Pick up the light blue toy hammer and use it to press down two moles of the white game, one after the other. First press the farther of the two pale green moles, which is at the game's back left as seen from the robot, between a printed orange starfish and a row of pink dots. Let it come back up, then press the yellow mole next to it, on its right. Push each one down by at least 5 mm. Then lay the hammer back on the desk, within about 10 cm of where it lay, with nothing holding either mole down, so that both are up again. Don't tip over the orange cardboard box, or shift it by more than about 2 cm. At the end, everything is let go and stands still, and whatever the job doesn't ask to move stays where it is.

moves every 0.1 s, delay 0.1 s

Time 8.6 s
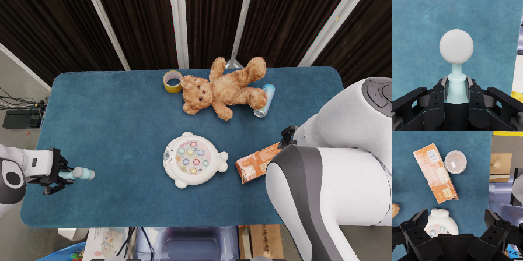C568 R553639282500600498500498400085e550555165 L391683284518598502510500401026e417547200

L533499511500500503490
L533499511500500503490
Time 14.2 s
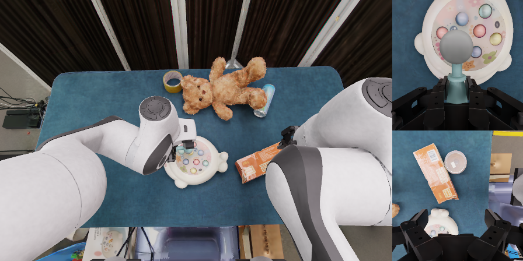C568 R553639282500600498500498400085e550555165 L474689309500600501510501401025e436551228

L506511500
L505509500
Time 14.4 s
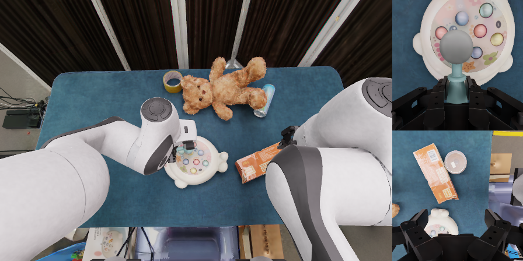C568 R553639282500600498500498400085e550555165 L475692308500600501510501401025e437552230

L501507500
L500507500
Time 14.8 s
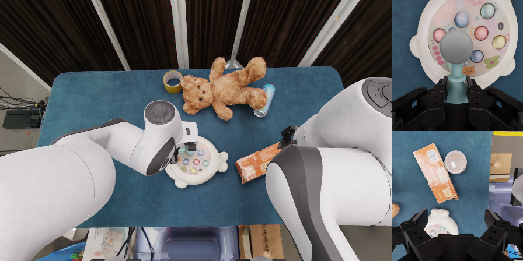C568 R553639282500600498500498400085e550555165 L476695308500600501510501401025e438553232

L500505500
L500503500
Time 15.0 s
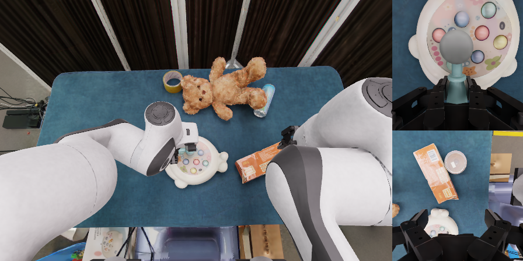C568 R553639282500600498500498400085e550555165 L476696308500600501510501401025e438553233

hold
hold
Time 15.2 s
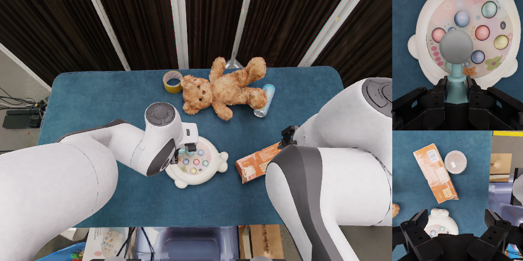C568 R553639282500600498500498400085e550555165 L476696308500600501510501401025e438554233

hold
L500493500
L500486500
L491475497
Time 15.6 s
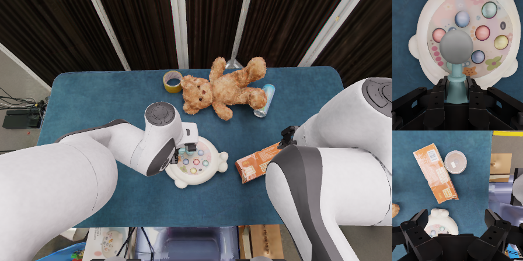C568 R553639282500600498500498400085e550555165 L476695309500600501510501401025e438553232

L483469494
L473475490
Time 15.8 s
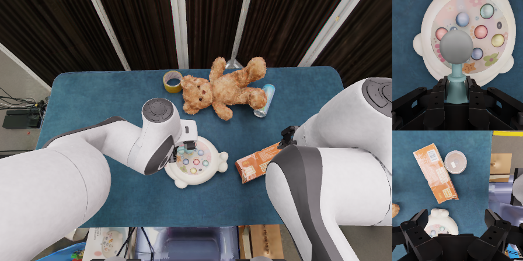C568 R553639282500600498500498400085e550555165 L473688308499600501510501401025e436551226

L470482489500500498490
L469492488
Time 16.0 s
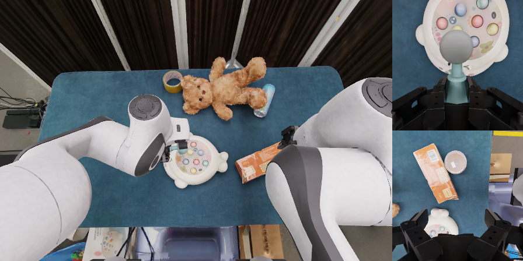C568 R553639282500600498500498400085e550555165 L468684307500600501511501401025e434549221

L468494489500500497490
L468497489
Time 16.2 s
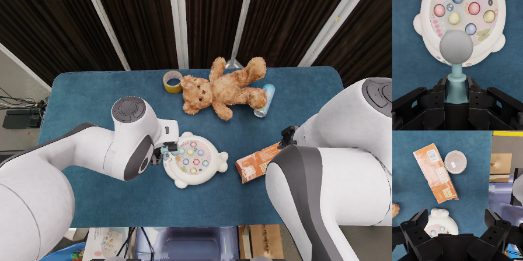C568 R553639282500600498500498400085e550555165 L461683305501600501511501401025e431548217

L467499489500501497490
L467500489500501497490
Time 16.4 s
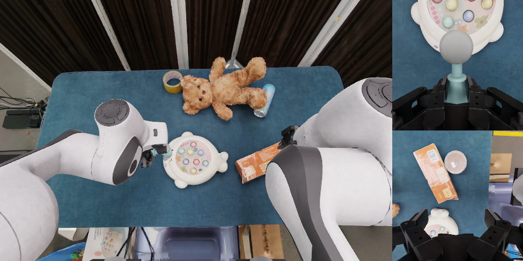C568 R553639282500600498500498400085e550555165 L454682302503600501511501401025e429547213

L467499489500500497490
L468499489501500497490
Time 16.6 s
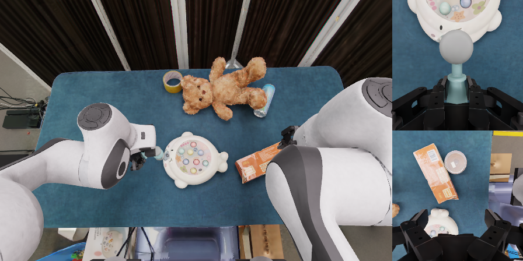C568 R553639282500600498500498400085e550555165 L447683300504600501511500401025e428547210

L469499489
L468500488500501497490
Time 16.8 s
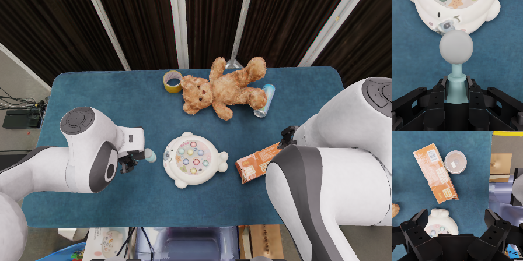C568 R553639282500600498500498400085e550555165 L438682298507600502511501401025e426546206

L467499489
L467499489500500497490
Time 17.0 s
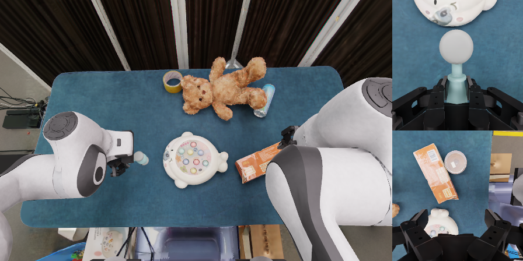C568 R553639282500600498500498400085e550555165 L431682295508600501510500401025e424546204

L467499489
L467500488500500497490
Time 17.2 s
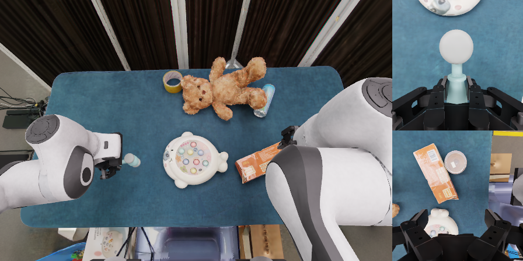C568 R553639282500600498500498400085e550555165 L426682294509600502511501401025e423546202

L468499489
L468499489500501497490
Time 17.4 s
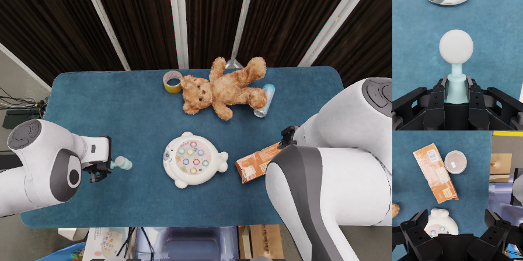C568 R553639282500600498500498400085e550555165 L419682292511599502511500401025e422546200

L468499489
L467500489500500497490
